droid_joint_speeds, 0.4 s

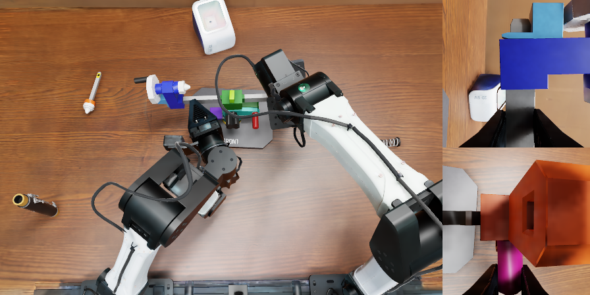R joints 27 104 86 -60 21 21, 376 -125 142, 36 -22 -91, 2 -97 25, 17. L joints -40 125 41 85 -61 -94, 407 96 109, 93 36 -1, -1 6 100, 21. Camera 49 44 896, 31 -1 -95, -2 -100 0

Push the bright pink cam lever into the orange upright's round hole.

[-0.13, -0.12, -0.14, 0.13, -0.32, -0.07, 1.00, 0.03, 0.00, 0.01, 0.00, -0.10, -0.01, 1.00]
